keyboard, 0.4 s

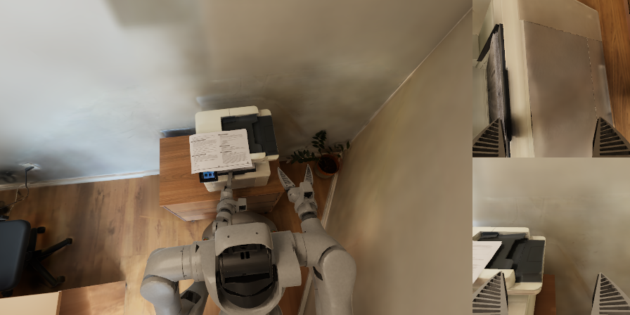R 233 1042 368, -9 37 92, 100 -1 10, 119. L -54 1303 384, 7 60 80, -2 80 -60, 120. Camera 1465, -2 93 38, 100 2 0

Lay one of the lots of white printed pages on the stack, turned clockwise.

L> r2 s6 x1
